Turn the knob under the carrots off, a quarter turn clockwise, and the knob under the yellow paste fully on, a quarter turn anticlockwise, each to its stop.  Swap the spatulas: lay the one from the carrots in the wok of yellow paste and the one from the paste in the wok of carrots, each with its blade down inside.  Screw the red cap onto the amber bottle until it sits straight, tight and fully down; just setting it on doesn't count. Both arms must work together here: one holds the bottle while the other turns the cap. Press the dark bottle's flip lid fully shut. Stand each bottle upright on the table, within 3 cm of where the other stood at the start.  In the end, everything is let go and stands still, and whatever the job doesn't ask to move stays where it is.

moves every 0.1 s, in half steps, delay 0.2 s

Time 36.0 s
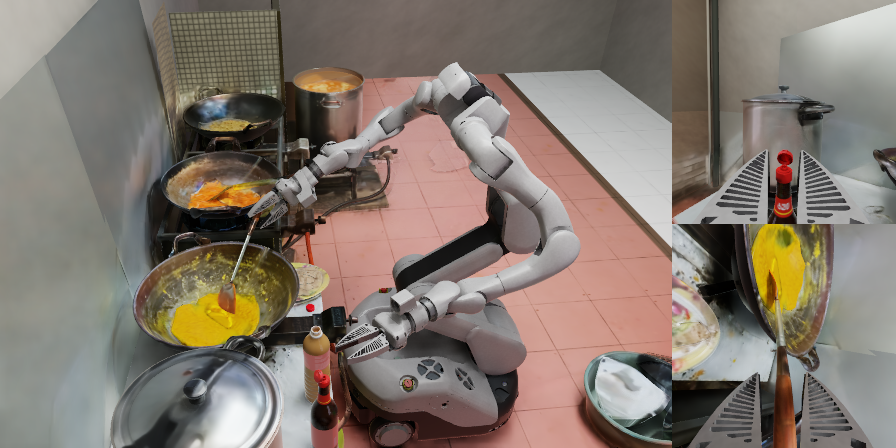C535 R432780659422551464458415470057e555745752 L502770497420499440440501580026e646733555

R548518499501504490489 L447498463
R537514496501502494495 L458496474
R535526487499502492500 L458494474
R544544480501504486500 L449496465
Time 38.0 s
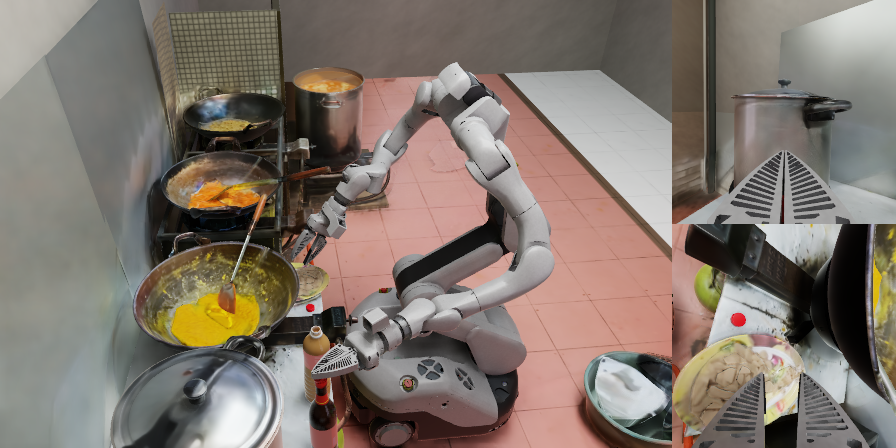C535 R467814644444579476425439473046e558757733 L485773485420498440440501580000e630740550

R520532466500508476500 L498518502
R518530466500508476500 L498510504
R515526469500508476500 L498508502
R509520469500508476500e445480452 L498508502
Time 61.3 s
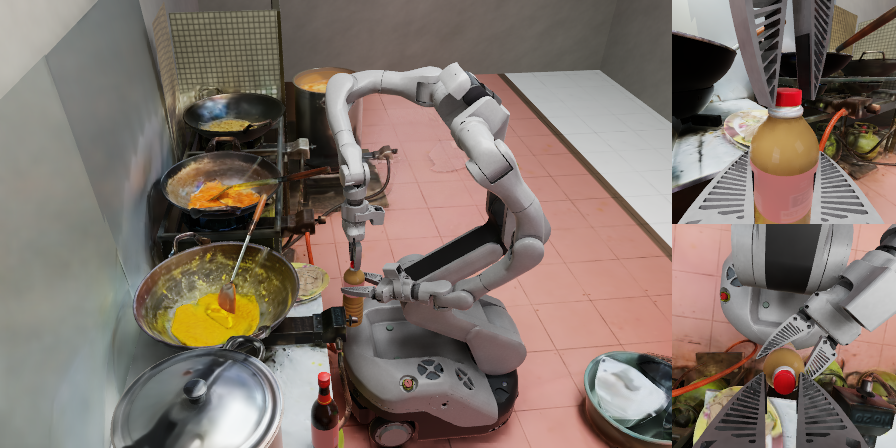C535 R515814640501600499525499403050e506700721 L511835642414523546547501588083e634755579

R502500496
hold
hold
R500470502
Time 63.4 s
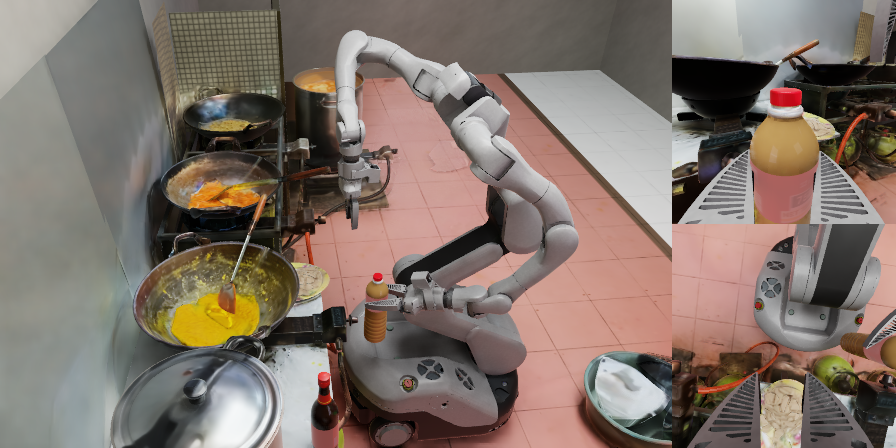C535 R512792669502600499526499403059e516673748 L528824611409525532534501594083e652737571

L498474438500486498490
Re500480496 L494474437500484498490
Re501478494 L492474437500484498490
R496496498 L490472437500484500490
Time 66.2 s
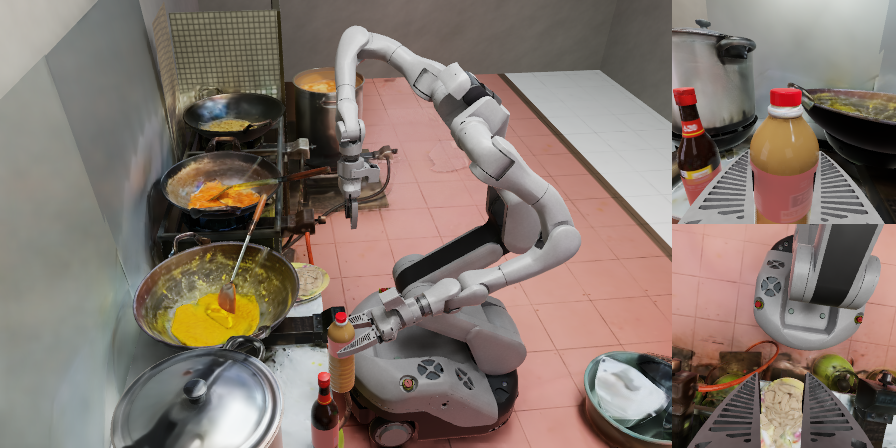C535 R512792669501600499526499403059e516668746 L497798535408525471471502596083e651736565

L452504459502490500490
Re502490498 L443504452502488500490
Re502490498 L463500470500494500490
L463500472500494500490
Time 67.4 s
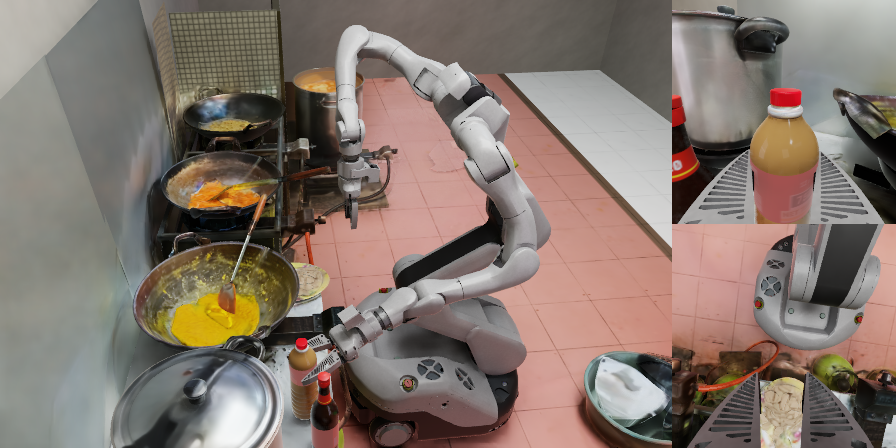C535 R512792669501600499526499403059e516667746 L472800512415525454452501588082e626752563

L474512479498496500490
L476512479498494500490
L478506484
L487502491
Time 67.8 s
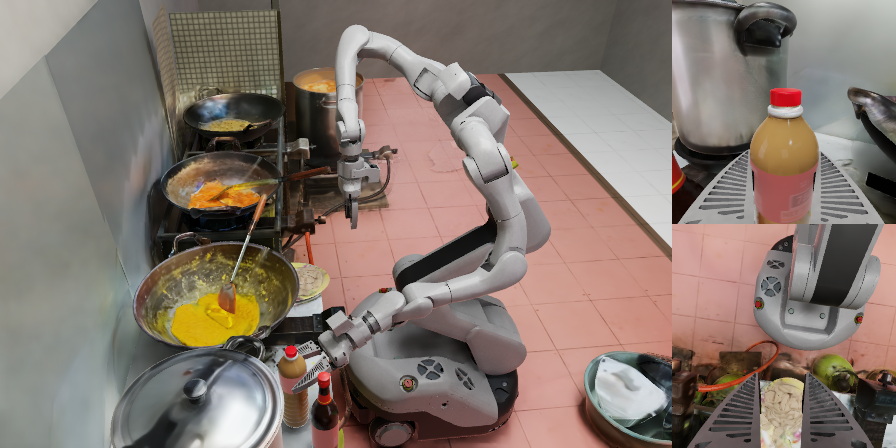C535 R512792669501600499526499403059e516667746 L466802507417526451449501586082e619754562

L494506497
L496510500
L498512502
L498510502
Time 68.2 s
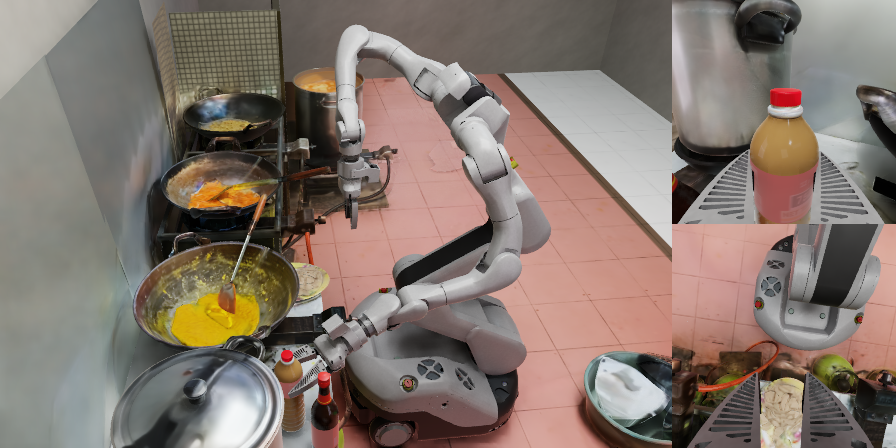C535 R512792669501600499526499403059e516667746 L464803505418525449448501585082e615755562

L498510502
L498510502
L498508502
L496504502
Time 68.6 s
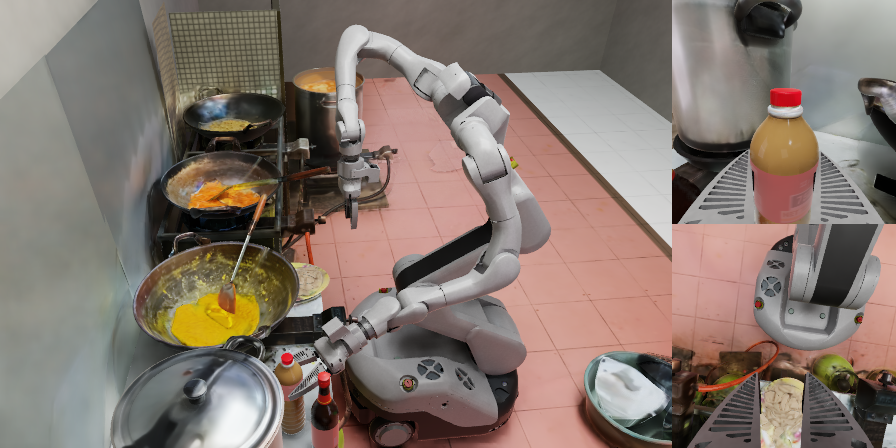C535 R512792669501600499526499403059e516667746 L464806505418525449448501585082e615756562

L498502502
L498502504
L498502504
hold
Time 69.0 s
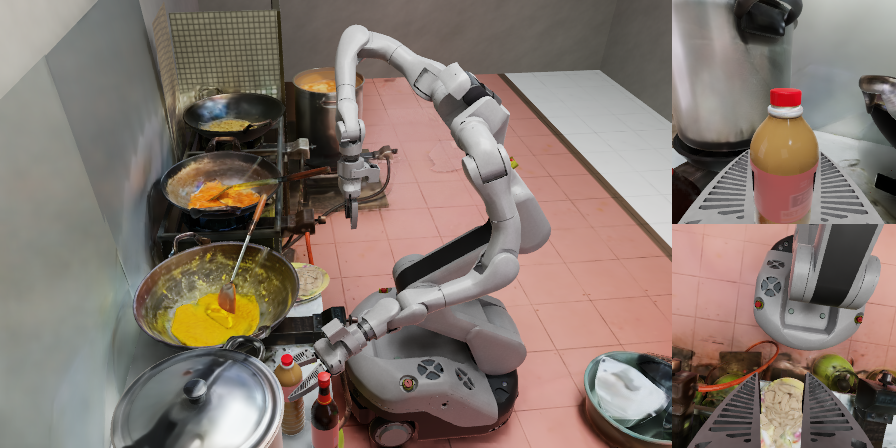C535 R512792669501600499526499403059e516667746 L464806505418525449448501585082e614756563

hold
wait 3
L500502500500500500521
L500502500500500500521
L502500500500500498519
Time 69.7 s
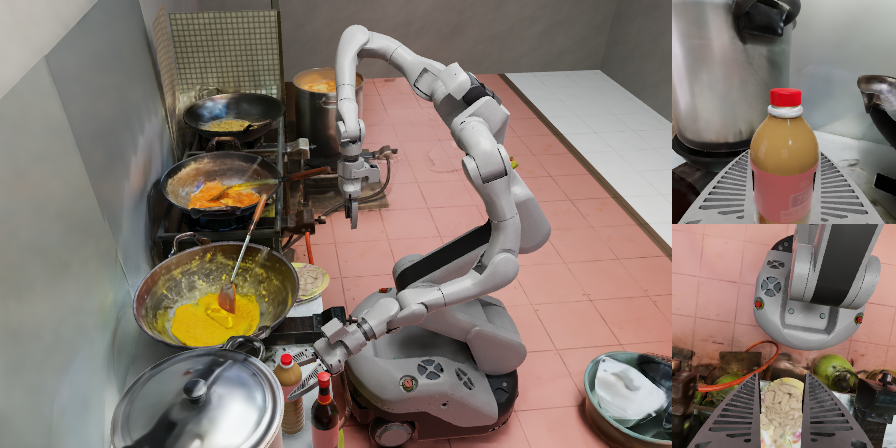C535 R512792669501600499526499403059e516667746 L464806505417525449448501585083e614756563

hold
hold
L502502496
L502502496
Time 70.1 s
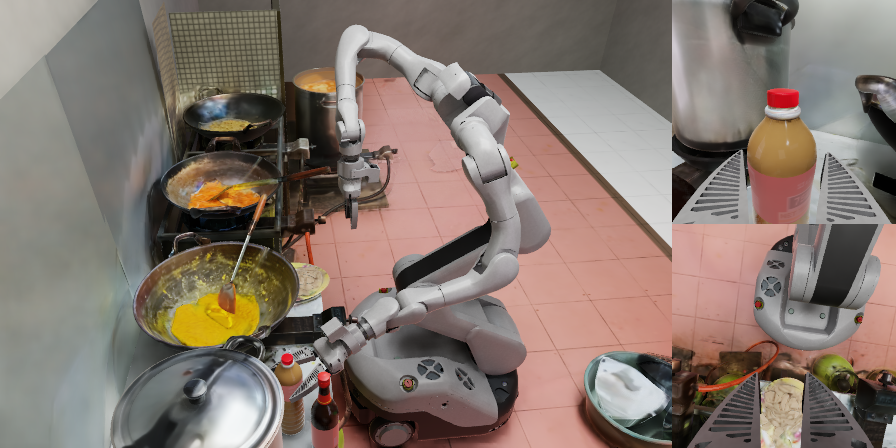C535 R512792669501600499526499403059e516667746 L464806506417525450448501586101e614756563

L527500513
L553500530
L559504534
L564498525500500502464
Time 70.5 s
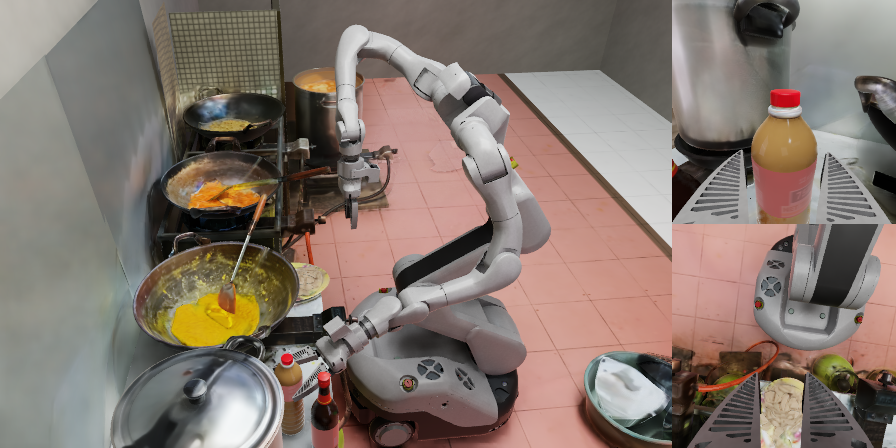C535 R512792669501600499526499403059e516667746 L467806507418525449448502585101e617755563

L569492517500500502464
L559494514500502500482
L558488504500502502500
L565482493500502504500
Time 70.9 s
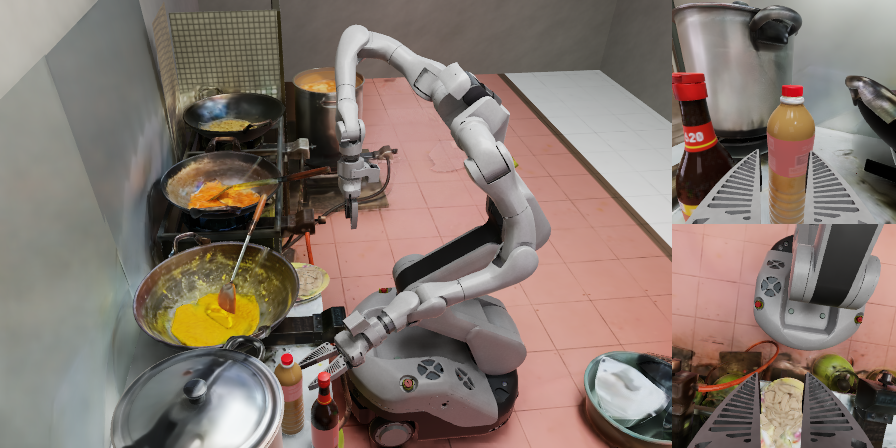C535 R512792669501600499526499403059e516667746 L479805511418525449448502585062e629752566

L561484492
L562484488500504502500
L564478484
L552484487500504502500
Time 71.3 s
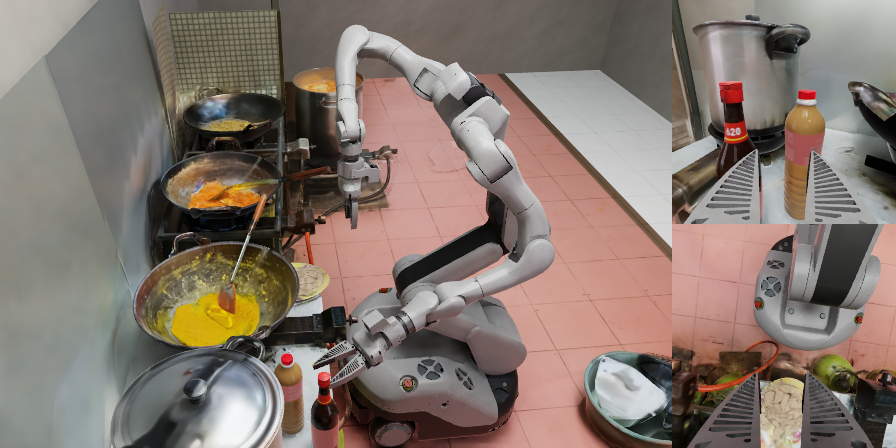C535 R512792669501600499526499403059e516667746 L491802509416523450449502586064e639747567

L542474478498504504500
L546462462497506506500
L520452446497508506500
L493448433495508506500
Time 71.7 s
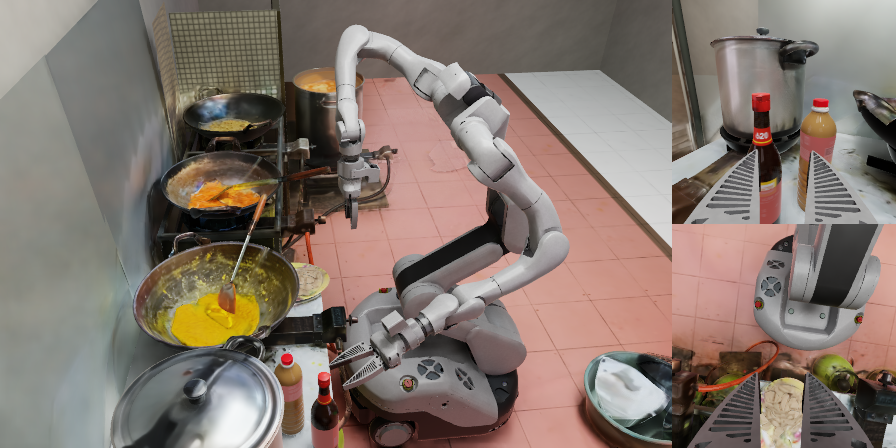C535 R512792669501600499526499403059e516667746 L502797504415521452452502587064e647741566

L486466460497506506500e490498483
L491490491
L496498502
hold
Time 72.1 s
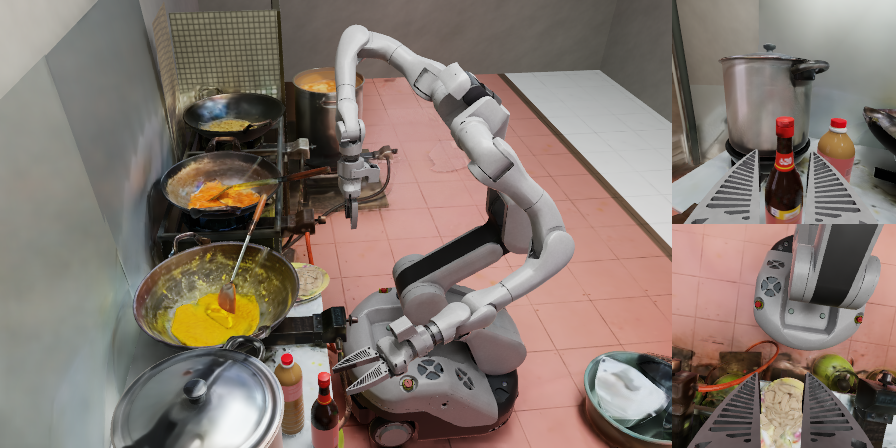C535 R512792669501600499526499403059e516667746 L502789494412517456455502589064e647737562

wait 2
L473502487
L448508475
L450508481
L455504483
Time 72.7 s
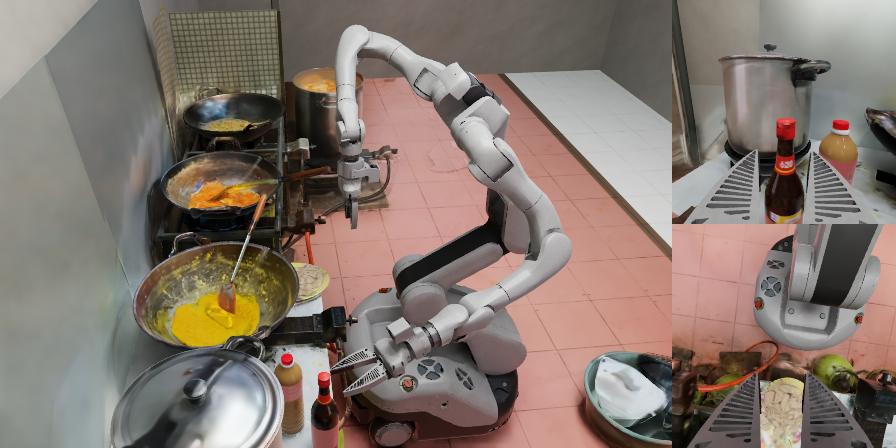C535 R512792669501600499526499403059e516667746 L499790492412516455455502589064e645739562

L457508484
L461506484
L477504494
L490502501500500500460
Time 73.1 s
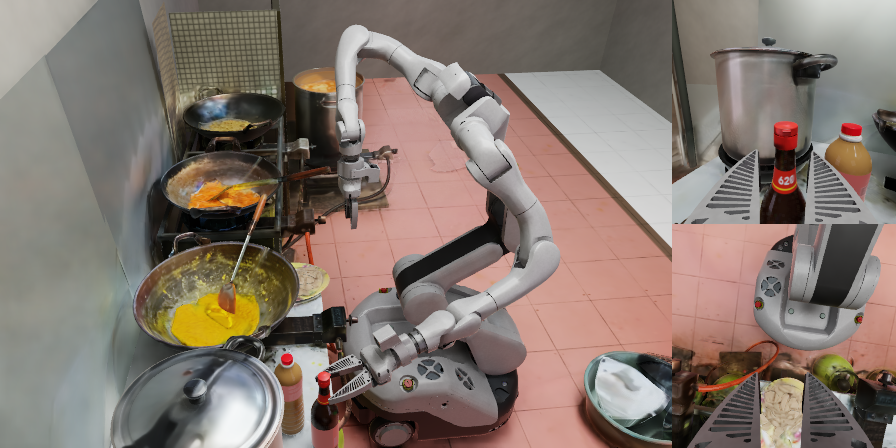C535 R512792669501600499526499403059e516667746 L491791488412516455455501589064e638742558

L498504502500500498460
L500504502498500498460
L500502502498500498473
L500502502500500498475
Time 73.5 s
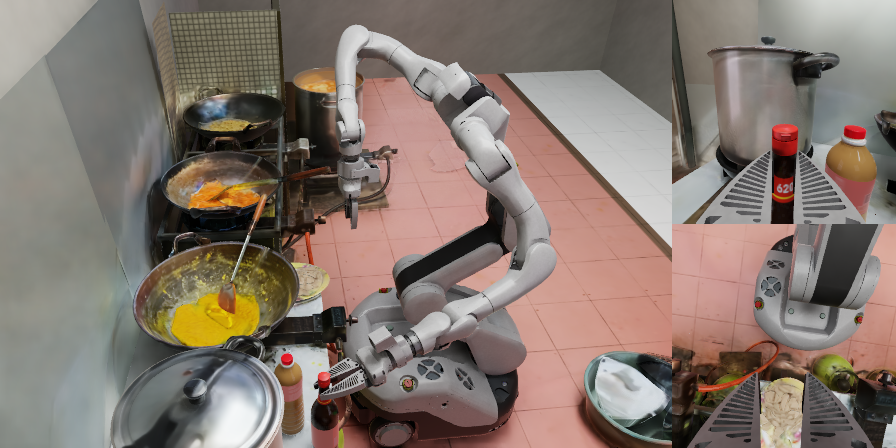C535 R512792669501600499526499403059e516667746 L489791488412516455455501589026e635743557

L500502500500500500475
L500502500500500500475
L500476500
L500450500
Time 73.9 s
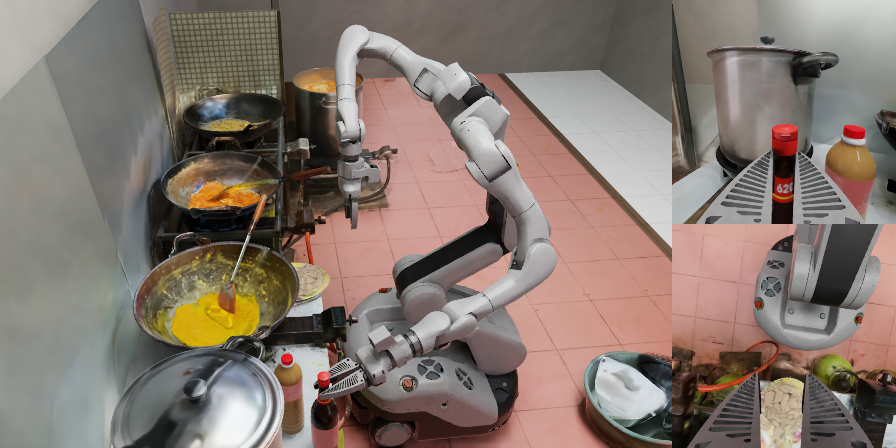C535 R512792669501600499526499403059e516667746 L489791488412516455455501589025e636743557

L498454500
L496474502
L498488500
L496486500
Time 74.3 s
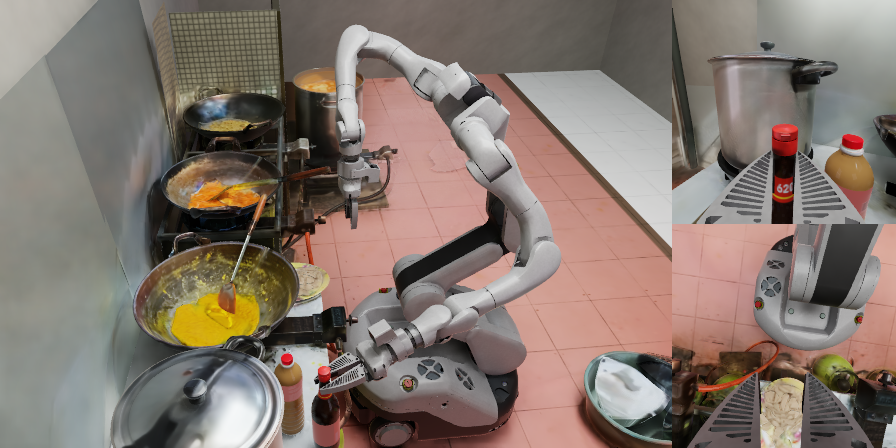C535 R512792669501600499526499403059e516667746 L489786488412518455455502589025e638741556

L496486500
L496484500
L496486500
L496490498
L498494498
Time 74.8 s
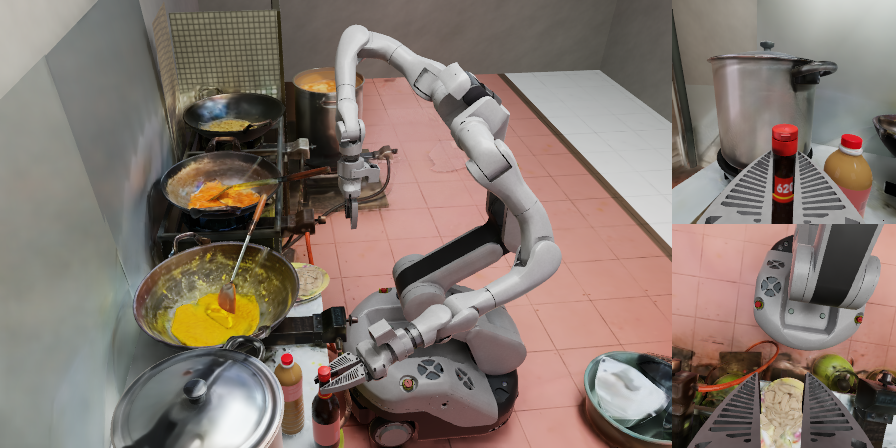C535 R512792669501600499526499403059e516667746 L489786488412518455455502589025e638741556

L498496498
hold
hold
L503498528
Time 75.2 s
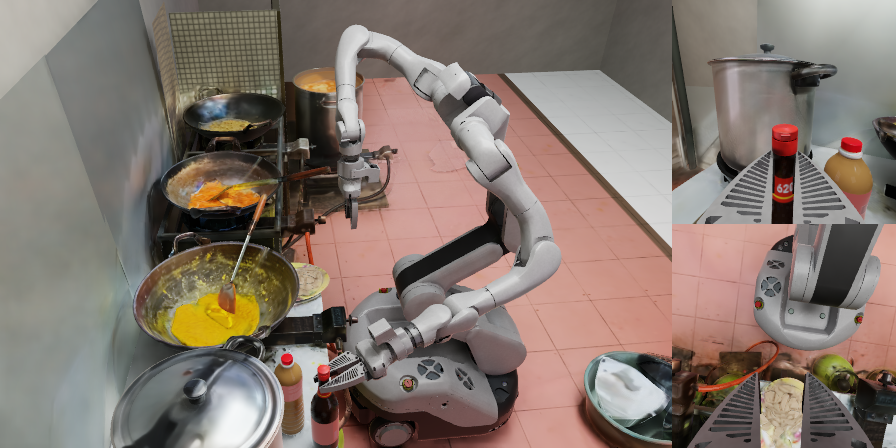C535 R512792669501600499526499403059e516667746 L489785488412517455455502589025e638741557

L506500559
L505504575
L505504571
L503502573
L503504569
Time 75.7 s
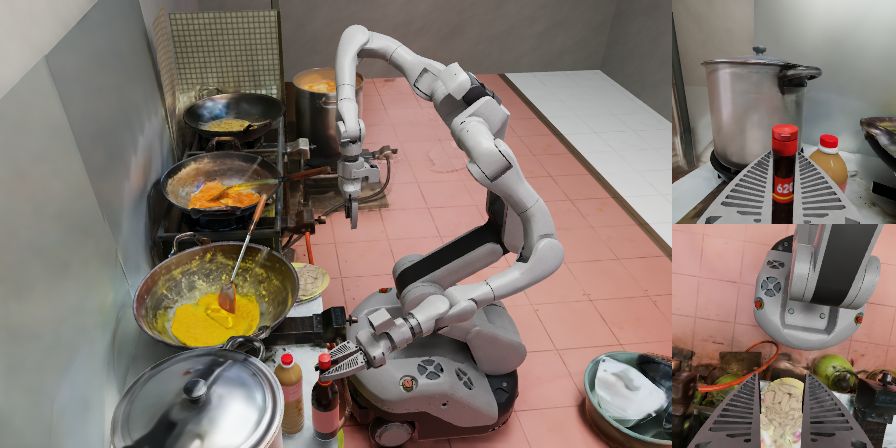C535 R512792669501600499526499403059e516667746 L489785498412516455455501589025e641741560

L497504566
L491504569
L489502565
L486504563
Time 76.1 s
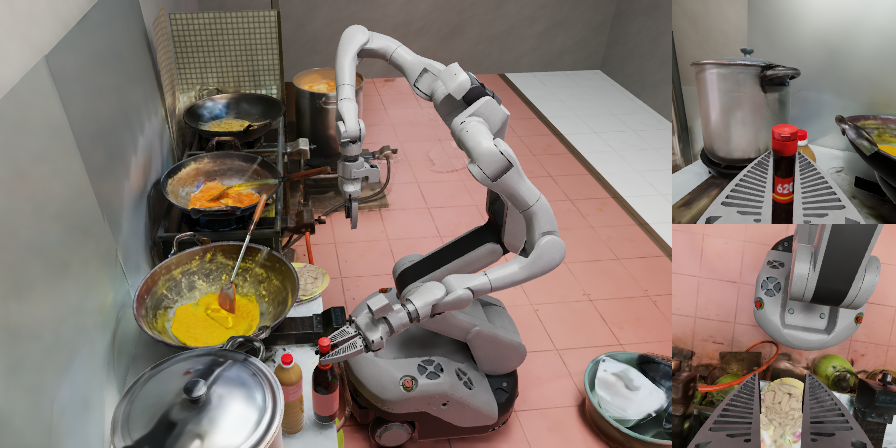C535 R512792669501600499526499403059e516667746 L488785512412516455455501589025e643742564

L482504560
L480502554
L486500537
L489508529
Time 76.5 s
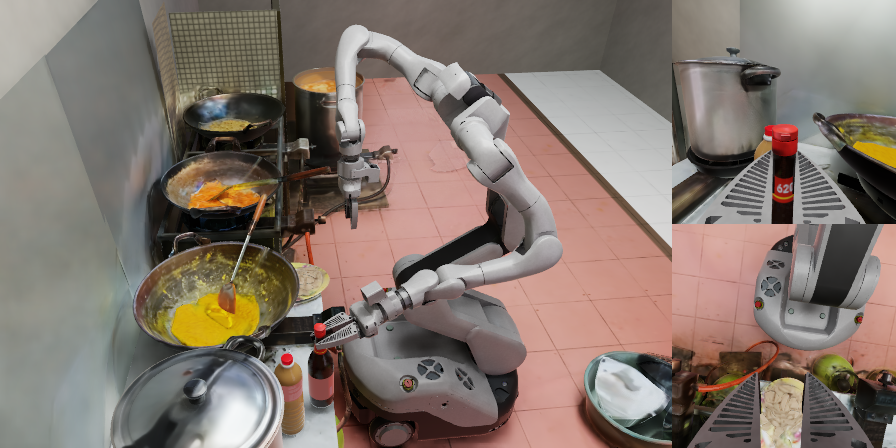C535 R512792669501600499526499403059e516667746 L485785525412517455455501589025e642745567

L489514525
L492518523e490516517
L495510514e494512516
L497510510
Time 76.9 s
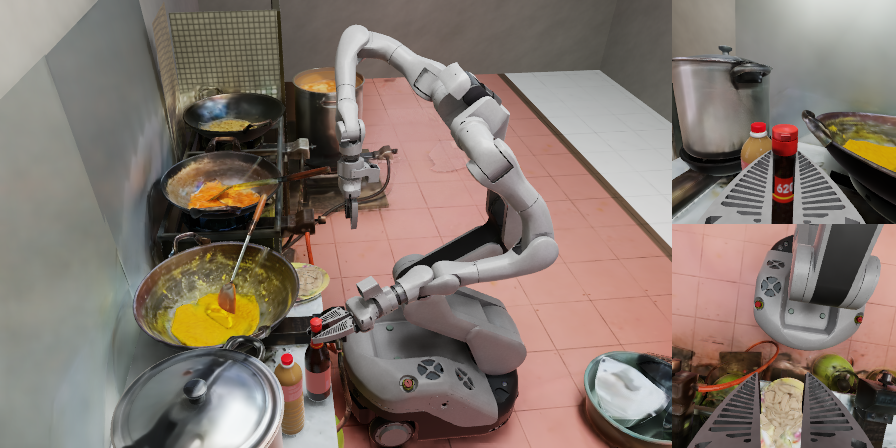C535 R512792669501600499526499403059e516667746 L483787530412517455455501589025e640747569

L497512506
L497512506
L497510506
L497510506
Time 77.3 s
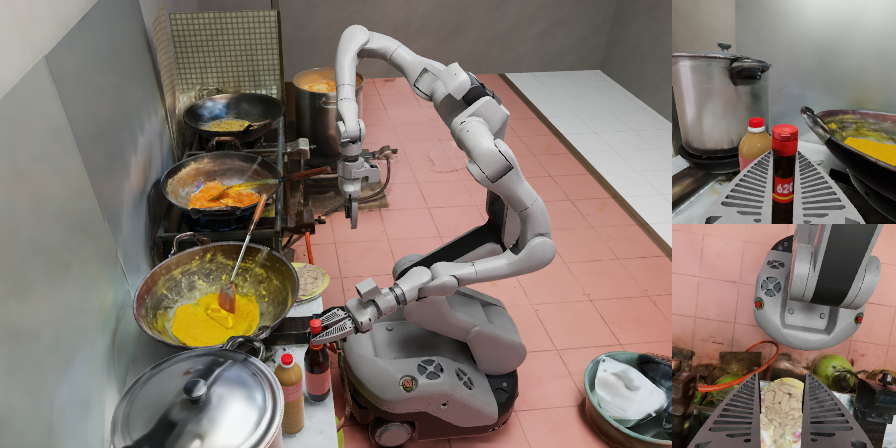C535 R512792669501600499526499403059e516667746 L483789531412517455454501589025e639749571

L499512506
L497508506
L497506506
L499506506
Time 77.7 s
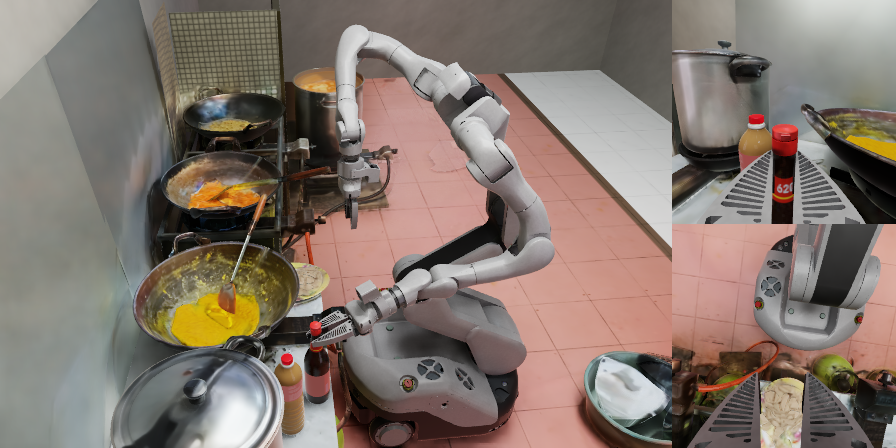C535 R512792669501600499526499403059e516667746 L483791531412517455454501589025e639749571

L499506508
L499506508
L499506508
L500504504
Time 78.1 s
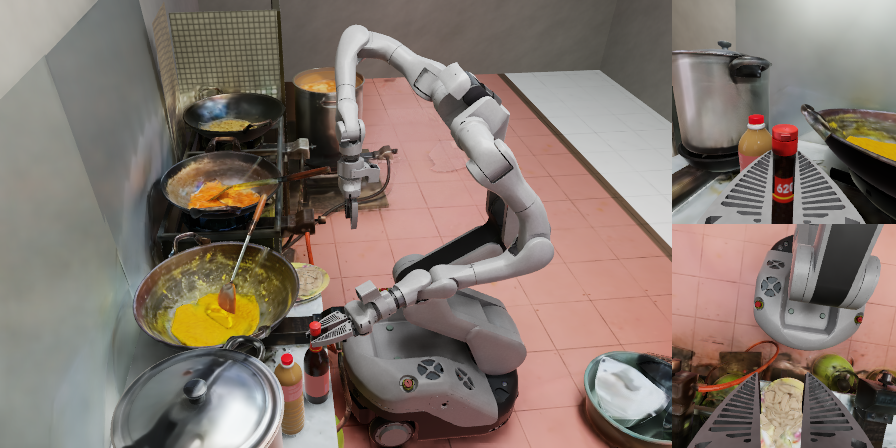C535 R512792669501600499526499403059e516667746 L482791531412516455454501589025e639749571

L502504504
L502504504
L500504502
L500504502
L502504500
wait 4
